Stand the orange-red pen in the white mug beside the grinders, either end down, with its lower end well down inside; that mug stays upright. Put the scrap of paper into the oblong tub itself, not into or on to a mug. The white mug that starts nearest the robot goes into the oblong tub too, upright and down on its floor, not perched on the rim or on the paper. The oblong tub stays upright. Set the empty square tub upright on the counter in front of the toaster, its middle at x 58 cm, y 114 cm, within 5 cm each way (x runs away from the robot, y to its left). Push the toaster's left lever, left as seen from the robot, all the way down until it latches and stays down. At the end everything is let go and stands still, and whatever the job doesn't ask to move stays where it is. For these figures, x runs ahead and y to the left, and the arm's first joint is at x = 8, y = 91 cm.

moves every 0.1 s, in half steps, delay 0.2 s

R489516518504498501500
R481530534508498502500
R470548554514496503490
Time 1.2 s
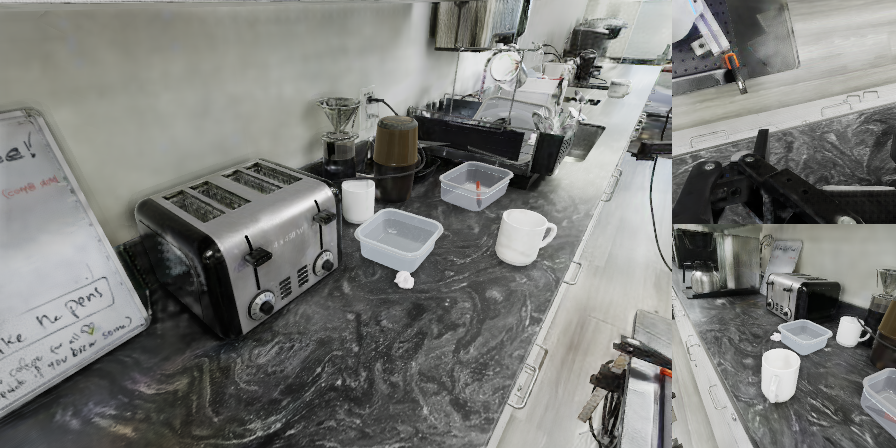C532 R567523306501593464423478440088e672468278

R463558567516494504490
R461562573517492504488
R459564574519492505500
R460562577519492505491
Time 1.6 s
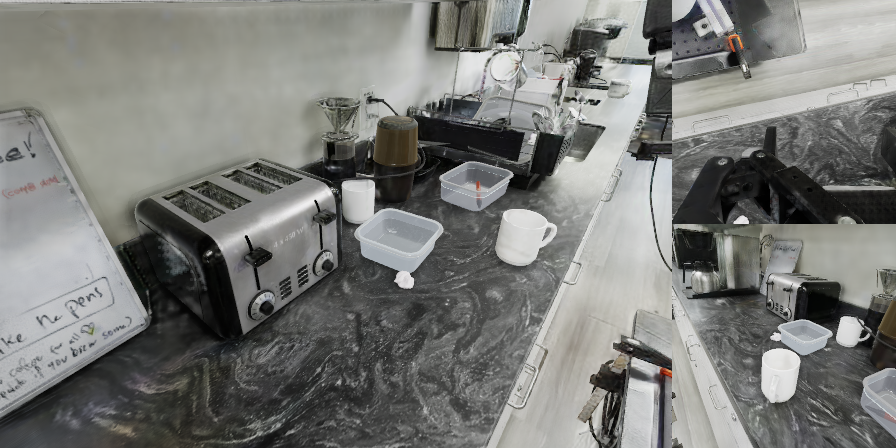C532 R562531315500596470424481437075e669467280

R460562577519494505495
R462560577519494505491
R462560577519492505495
R462560577520492503490
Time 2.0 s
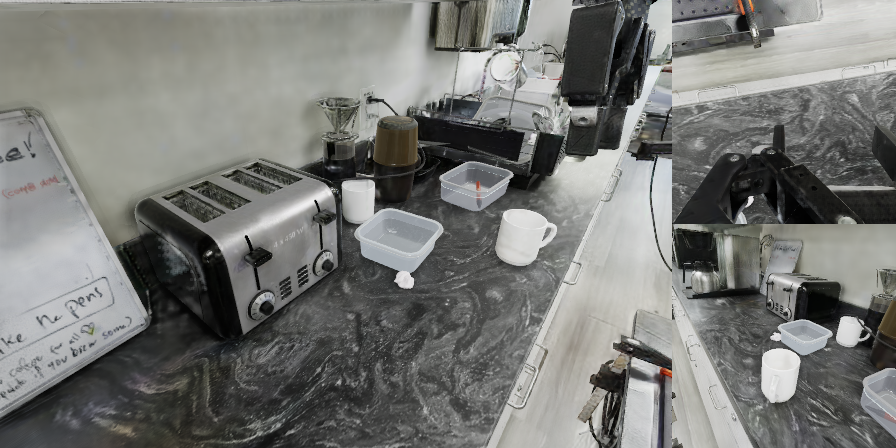C532 R556539323498597477426484435068e664465283

R462560577522492503495
R462560579522492503490
R462560577519492505495
R462560577519492505491
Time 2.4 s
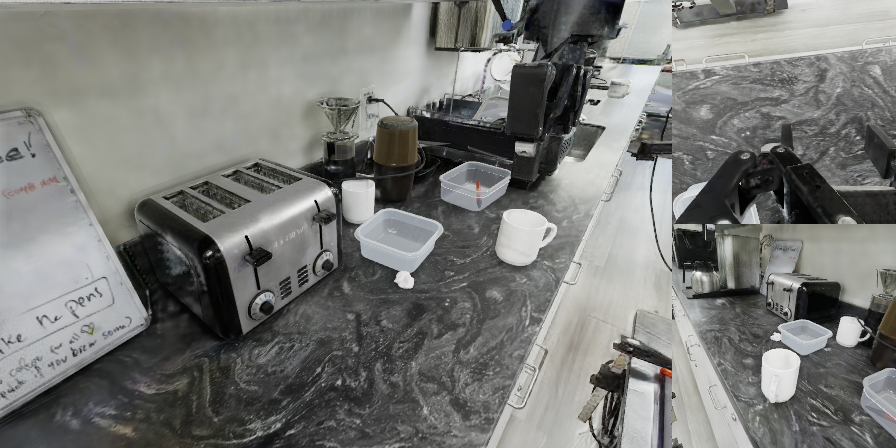C532 R550549335497599487429489431054e657463287

R462558579519492505495
R462558579520492503492
R462558577520492503500
R460560577519492505500
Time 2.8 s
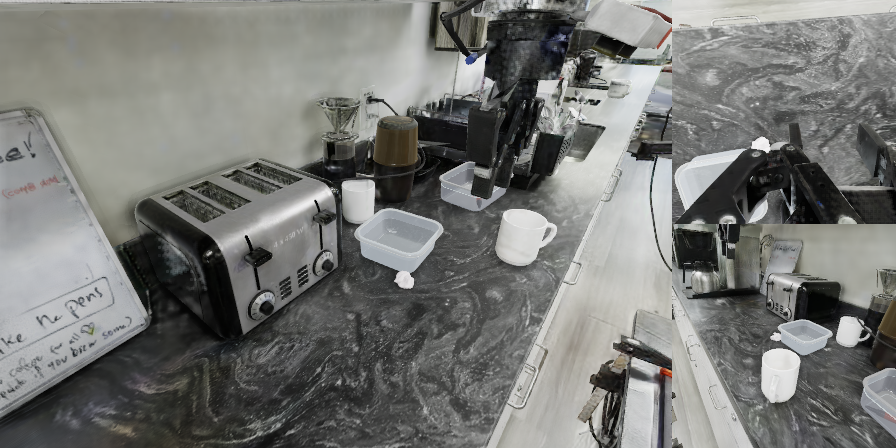C532 R545556344495600494431492428046e651462290

R460560577519492505500
R462560577519492505500
R462558577521492505500
R460558577521492505500
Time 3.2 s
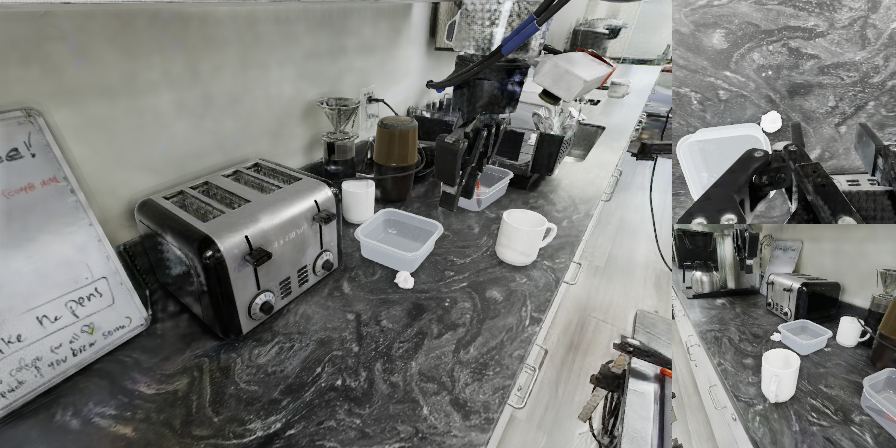C532 R539565354493600503432497426044e643462295

R460558577519492505500
R459558574519492505500
R456558576519494505500
R454556575519494505500
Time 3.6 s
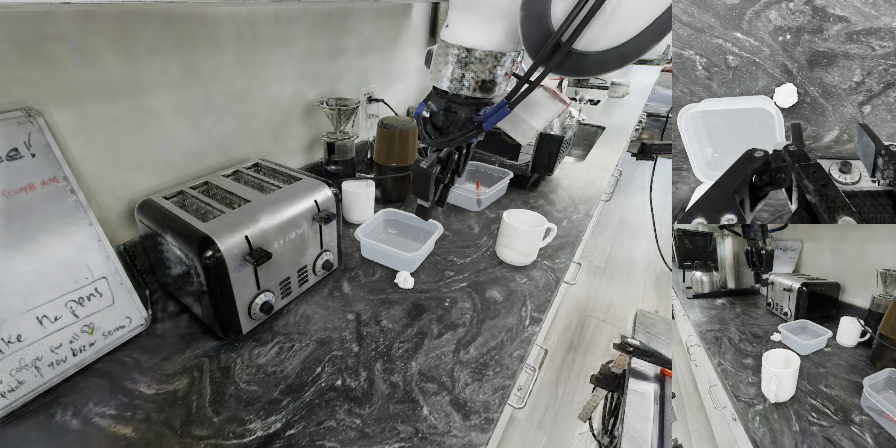C532 R534574364490599512436503423044e636463301

R452554575517496504500
R461536558514498503500
R462532554511498505500
R465526551511498505500
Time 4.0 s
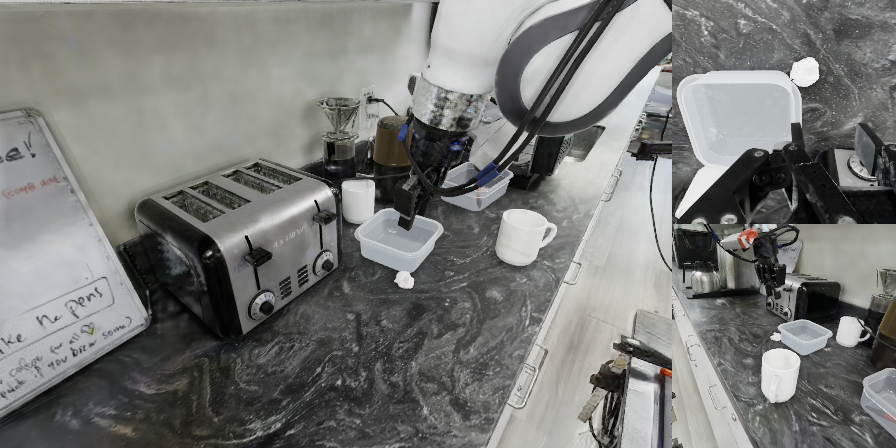C532 R530583373488597520438508422044e628464308

R467524549511498505500
R472520547509500504500
R475516543509500504500
R478512540507500504500
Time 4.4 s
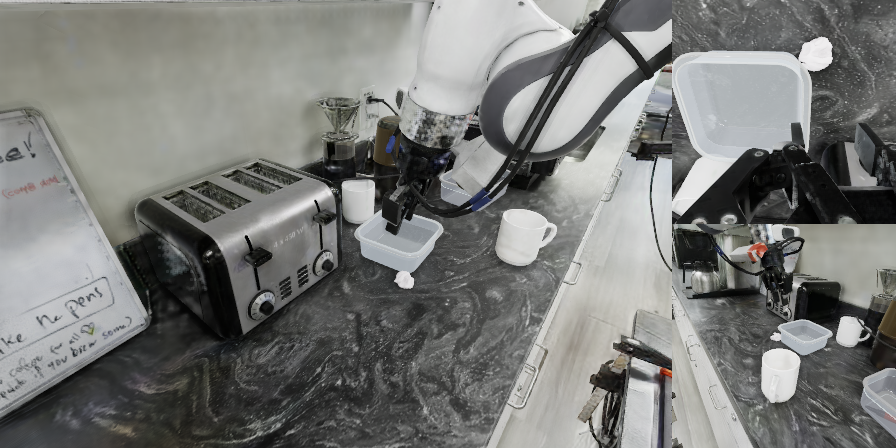C532 R526588378486596524439511421044e623466312

R481510536507500504500
R483508533507500504500
R484508531507500504500
R484508531508500502500
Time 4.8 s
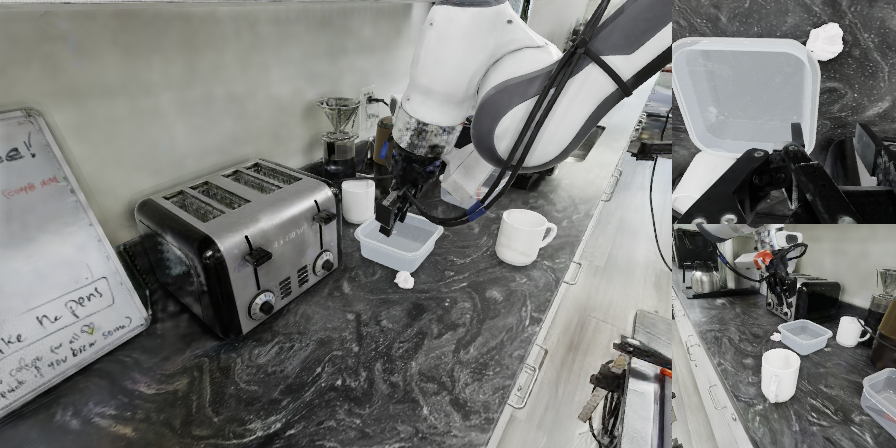C532 R524590381485595526440512421044e621468315

R484506529506500501500
R485504525
R487500519
R488498516
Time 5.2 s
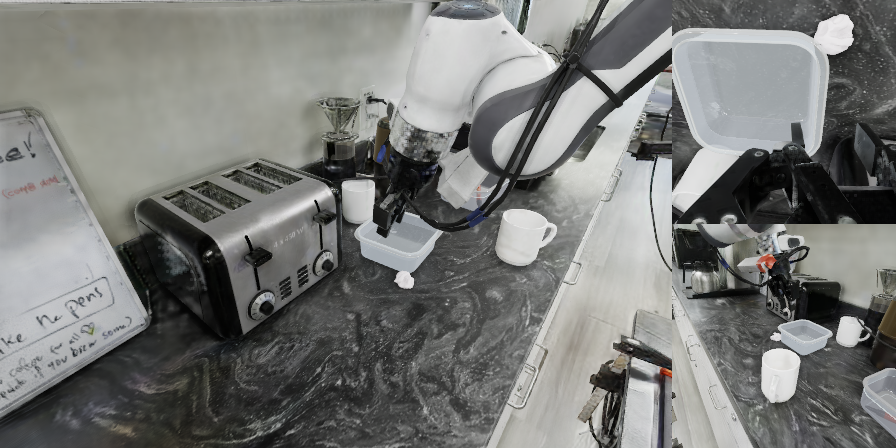C532 R523592383485595528440514421044e619469316

R490496514
R490494514
R490494514
R493496513
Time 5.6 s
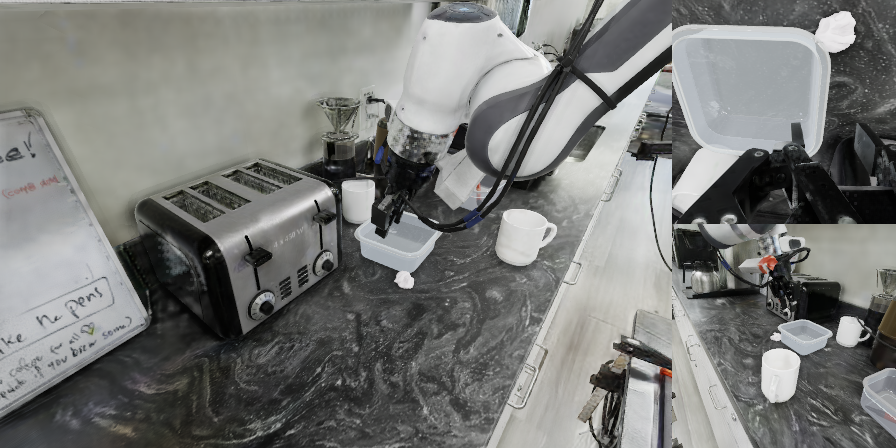C532 R523592383485595528440514421044e618469317

R496498509
R497500503
hold
hold
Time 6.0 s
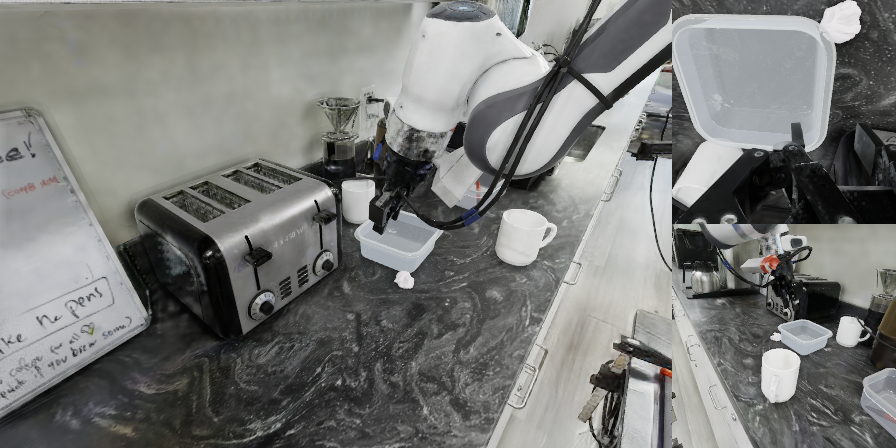C532 R522592385484594529440514422044e618469318

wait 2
R500520502498498500500
R499542506497498497500
R498564510495498495500
R495580513494496492500
R493574513495496495500
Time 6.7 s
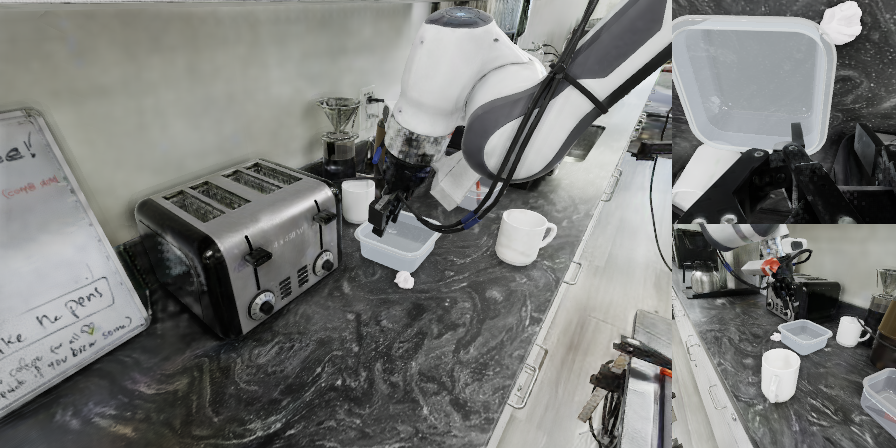C532 R522595385485595528440514421044e616471320

R491564510
R494548509
R495536505
R497528503
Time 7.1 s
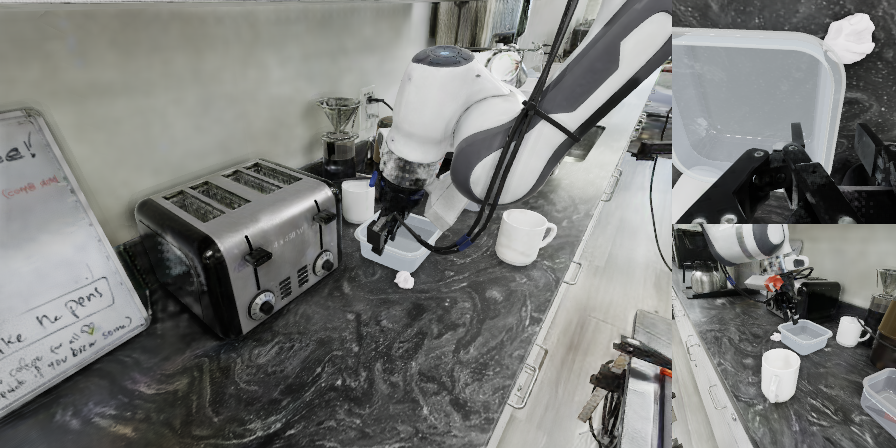C532 R522607387487596526441514420044e611475324

R498526501
R498518501
R498510501
R498502501500502500460
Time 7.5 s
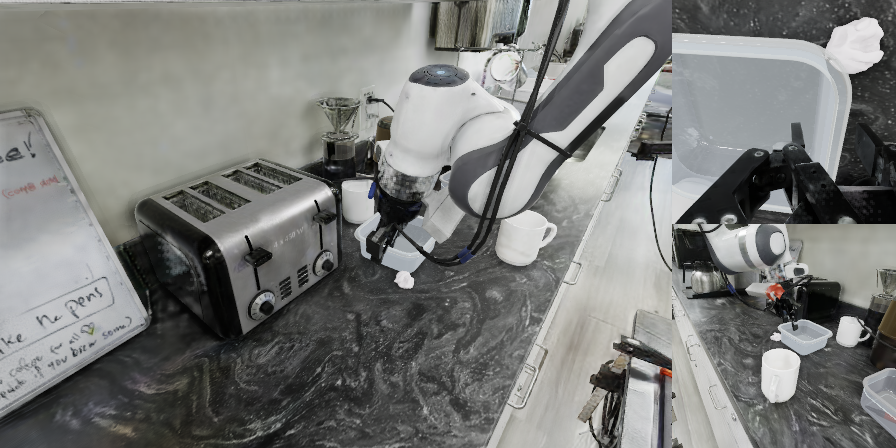C532 R521611387487596526442514420044e608477326

R498498501500502500460
R500498502500500500460
R502500500500500500469
R502500500500500500478
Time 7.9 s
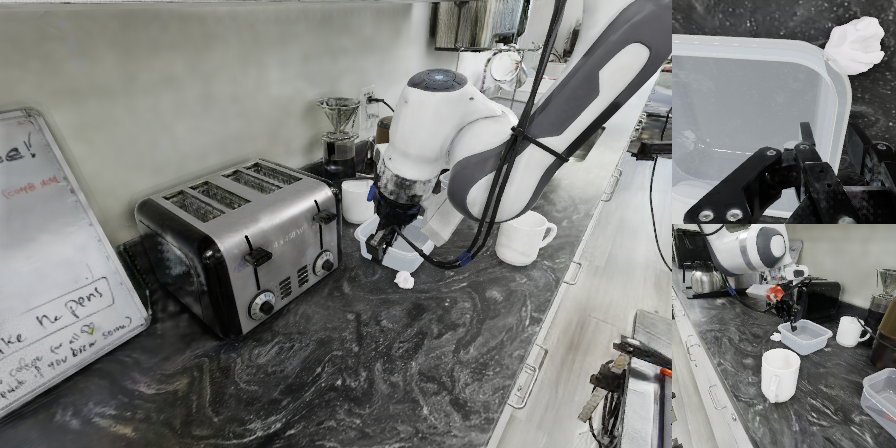C532 R521611387487596526441514420022e608477326

R502500499500500500487
R502500499500500500488
R502500499500500500488
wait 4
R502476499
R502452499
R503424497
R504400493
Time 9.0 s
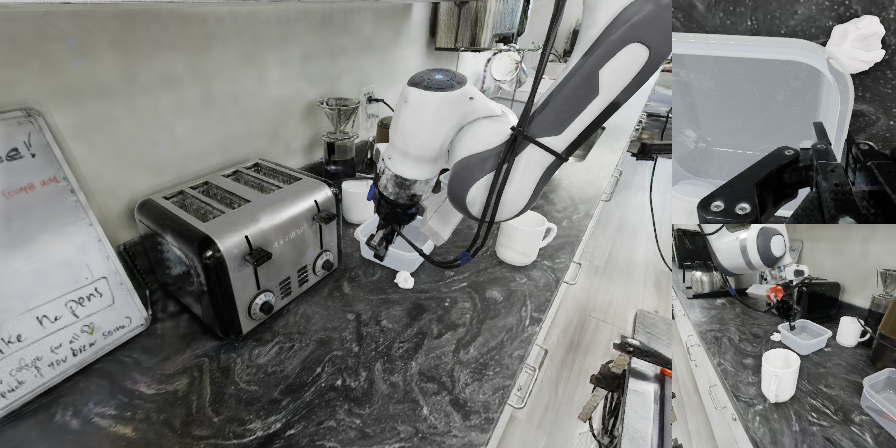C532 R520609387486595526441514420012e609476325

R507394471
R508398451
R510418426497496495490
R517436409497496495490
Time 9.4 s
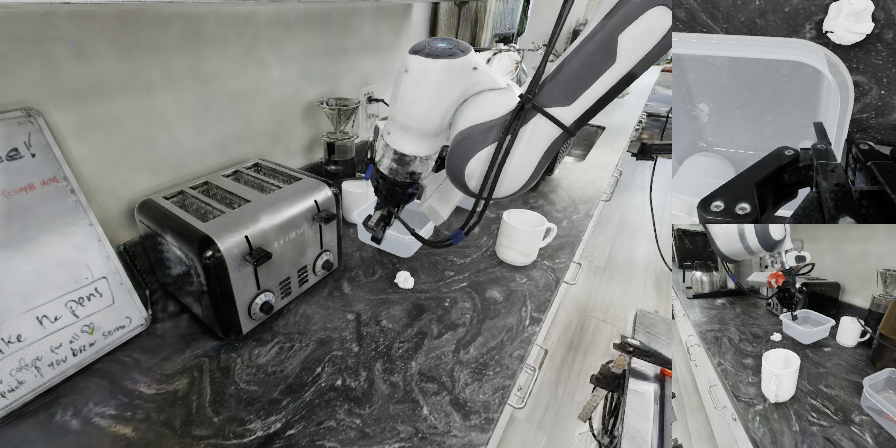C532 R518596385486595528440514421012e614472320

R518454397497496495490
R515464390
R513472390
R511476391
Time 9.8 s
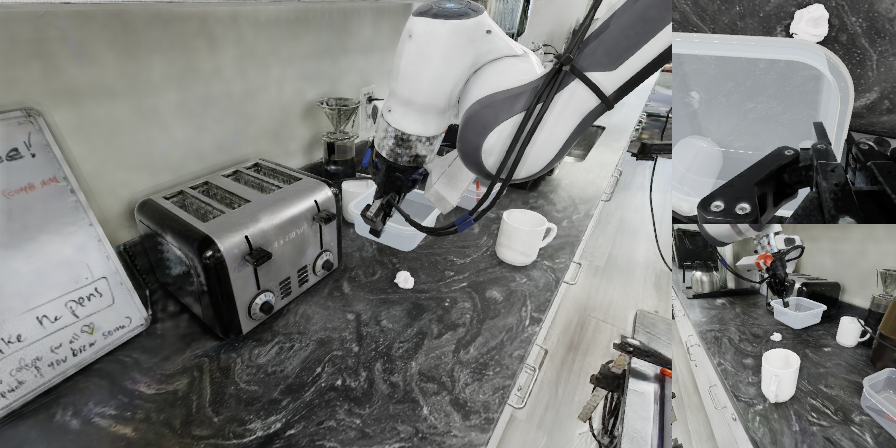C532 R517590373485595527443514419012e618468314

R506482394497500495490
R503484398
R500490401499498496490
R497494404
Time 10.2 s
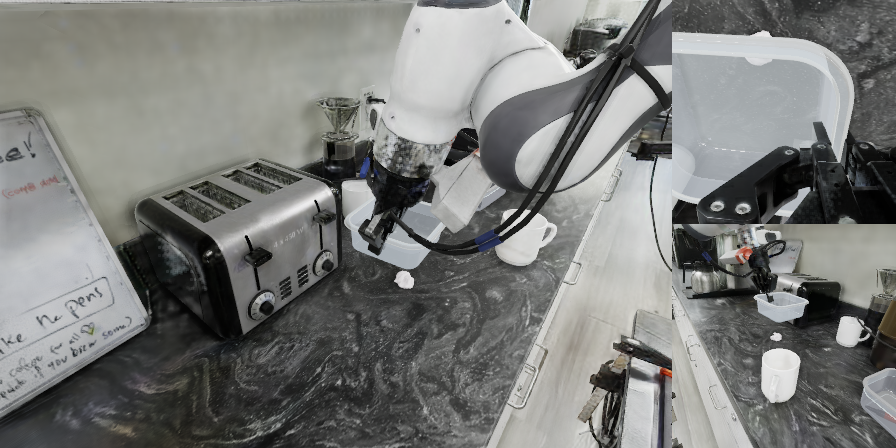C532 R515589357485595526444513419012e620467309

R494500408
R492504409501498496490
R489508413
R484512416
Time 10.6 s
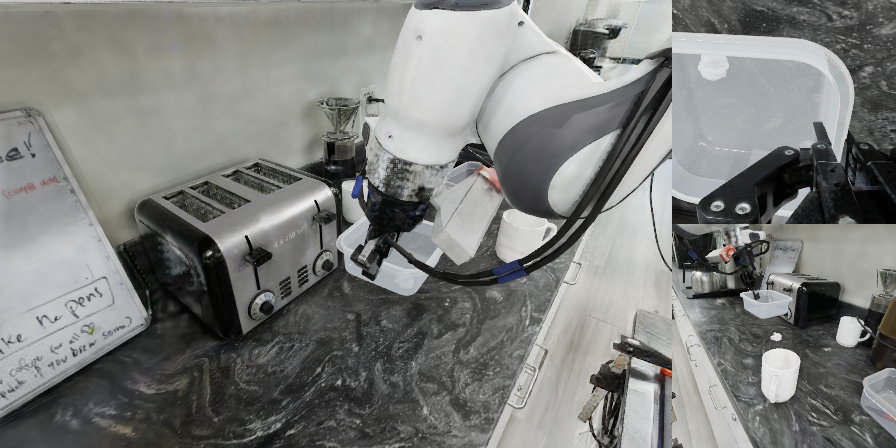C532 R511590343485596525445513418012e619467307

R479520418501498496490
R475526419
R470538424501496496490
R466544430
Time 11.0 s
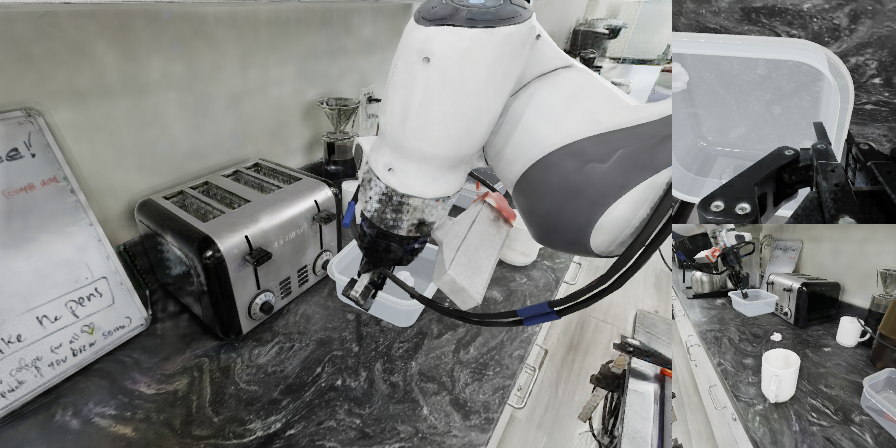C532 R509592332484596525446513417012e617467305

R470534453
R475540469
R478542482
R481544485
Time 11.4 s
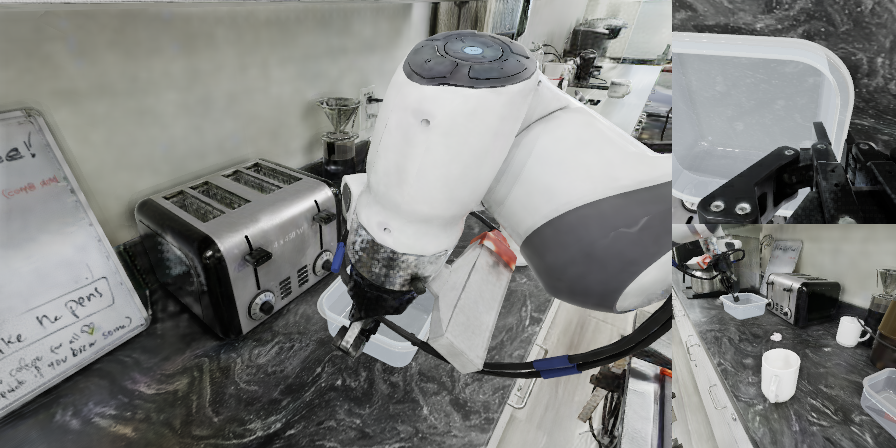C532 R506599323485596525447514416012e612469305

R481534487
R482530491
R484524496
R485522500
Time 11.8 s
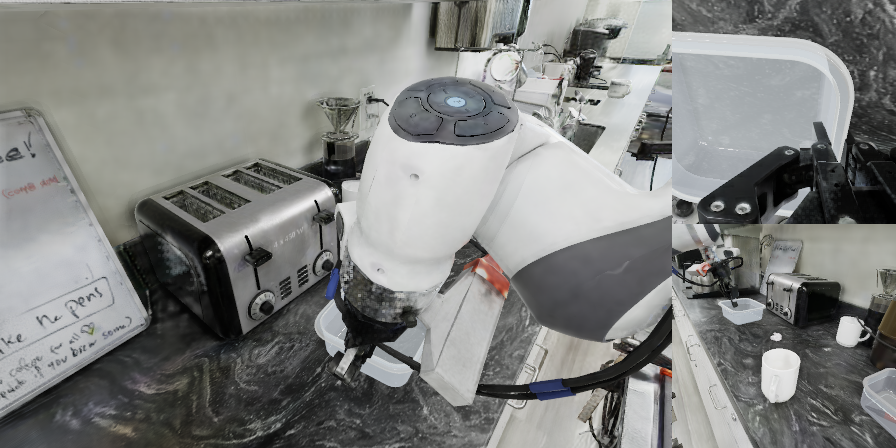C532 R505605321486596525447514416012e608472306

R487520501
R487514501
R487512501
R488512499
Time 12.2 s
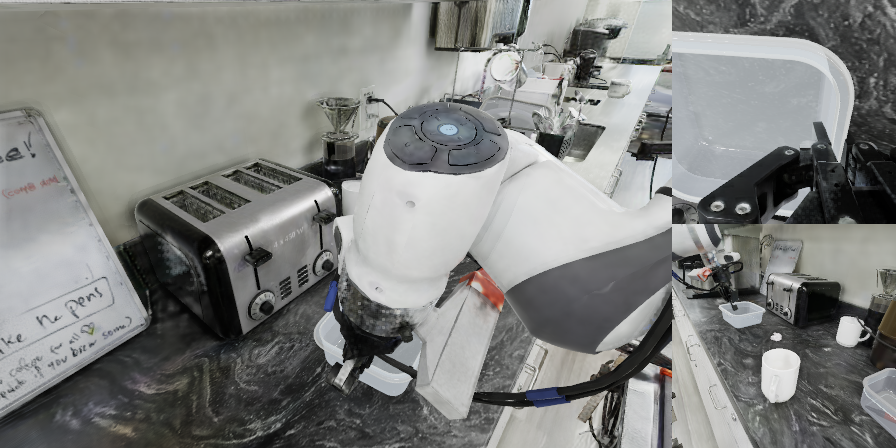C532 R505608321486596525447514416012e605473307

R488516499
R488514499
R490508500
R487502501
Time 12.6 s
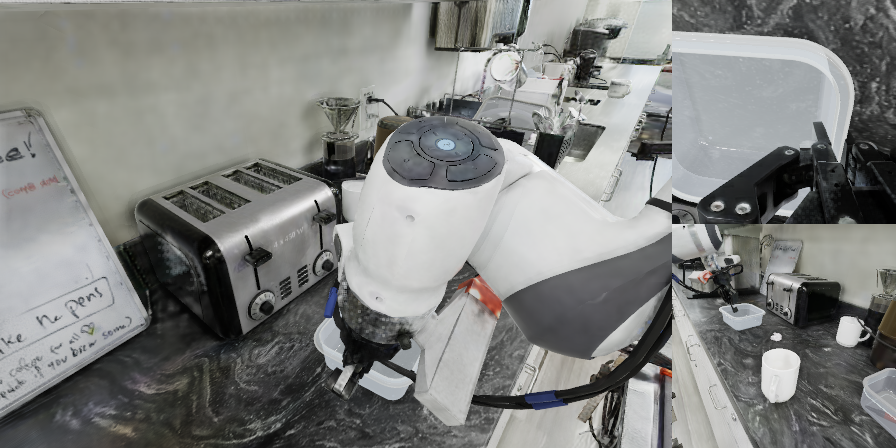C532 R505610321486596525447514416012e604474308

R489500501500498502525
R490502500500498502525
R490502500500498502525
R492502500500500500516
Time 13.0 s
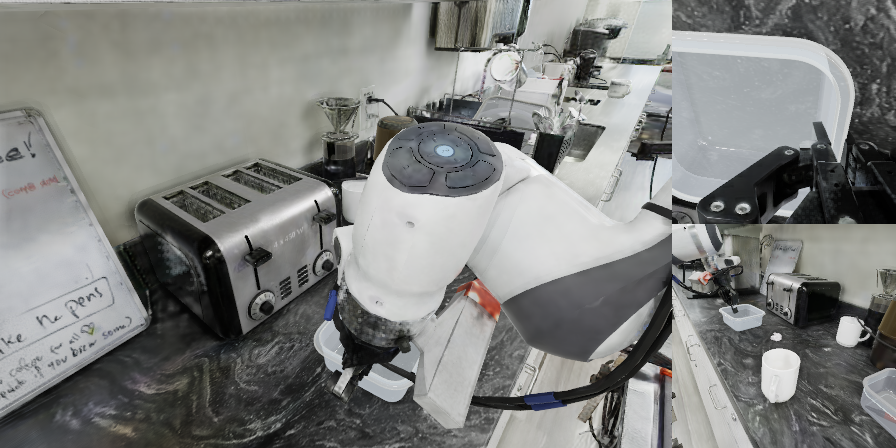C532 R505611321485596525447514416021e604474308

R494500500500500500507
hold
hold
hold
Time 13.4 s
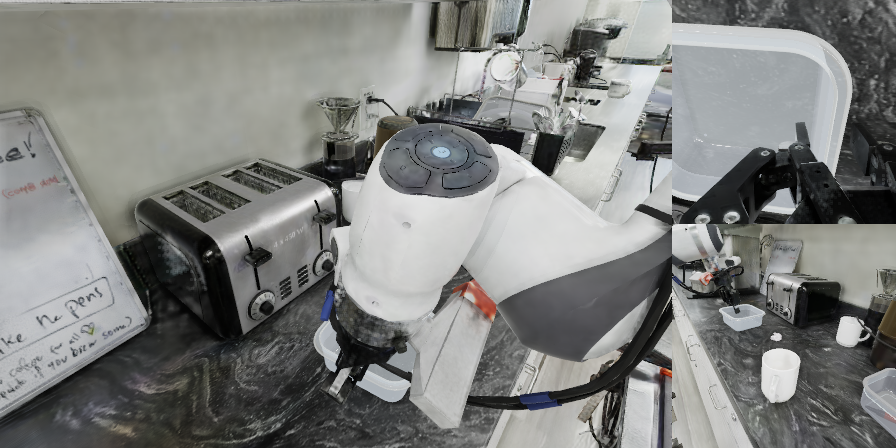C532 R503611321485596525447514416037e603475308

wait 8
R505476495
R509452488
R506426493501502502500
R505404497505502505500
R494400515508504510488
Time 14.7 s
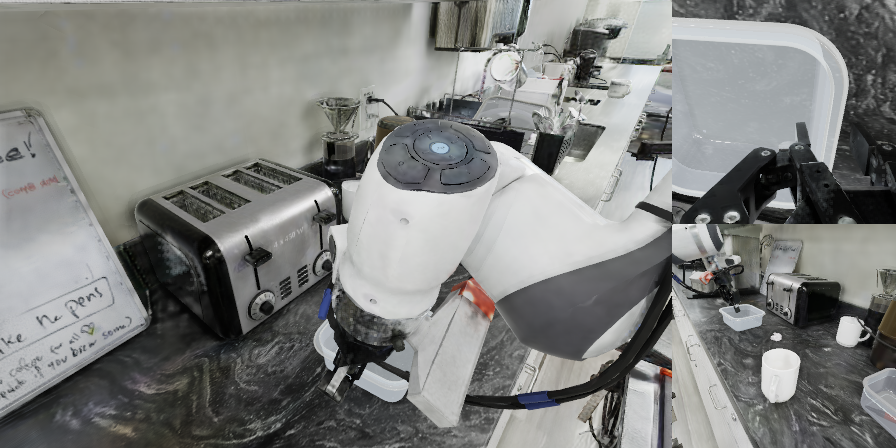C532 R502606320484595526447513416037e606473307

R488404530511504515488
R482418541512506519482
R475426551513508522491
R465434557514510526483
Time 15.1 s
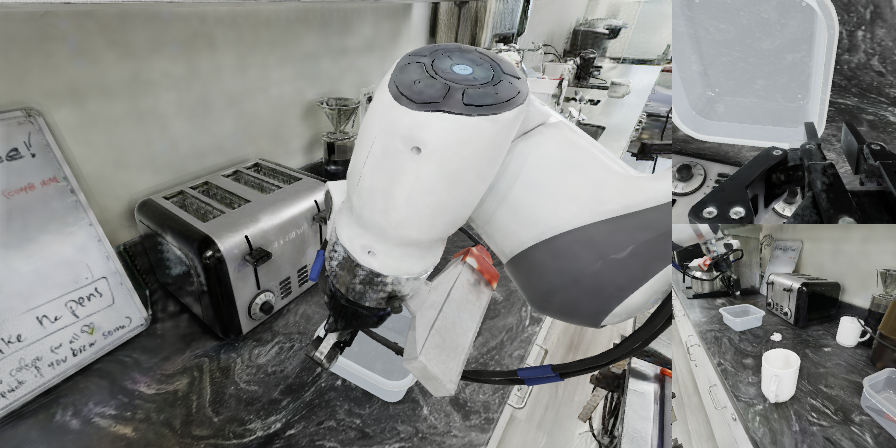C532 R498593324477592531444514418020e611470305

R455438557513510530491
R447442555513510532486
R442446551513508532493
R436450550514508534495
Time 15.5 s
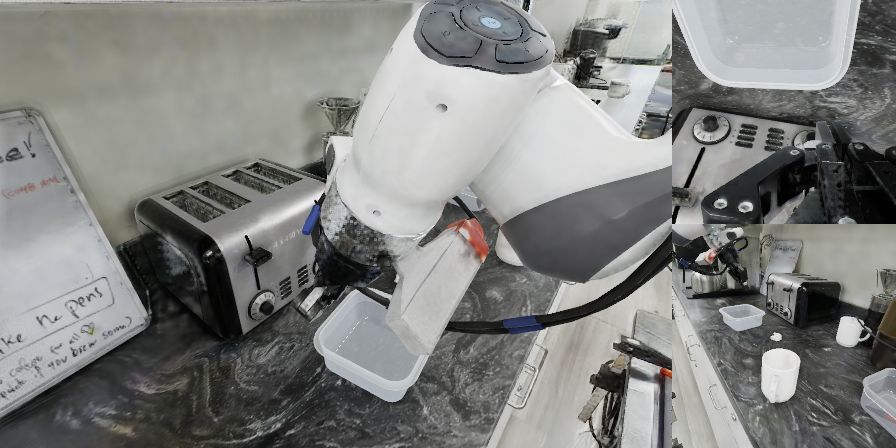C532 R493585332468586539439513422004e613469305

R433456547514508534500
R447474532508506527500
R448486526504506524500
R449490524505504522500
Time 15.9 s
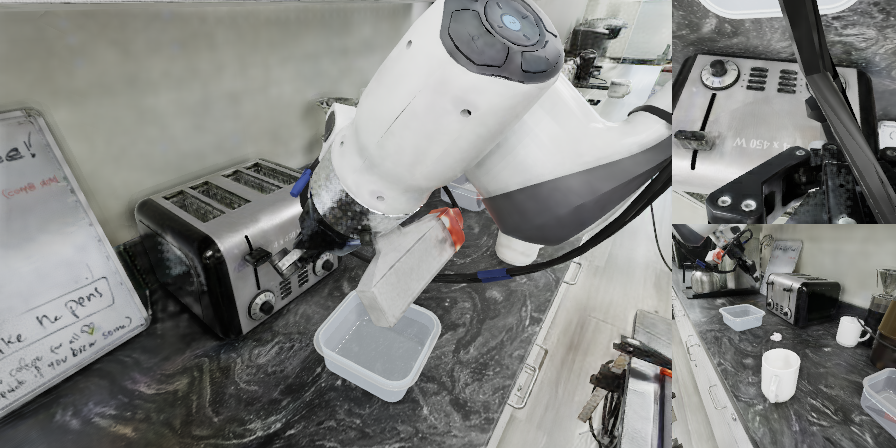C532 R484576341456575549433509426000e612470306

R450492525505504522500
R456496518502502517500
R461498515502502515500
R466500512501500513500
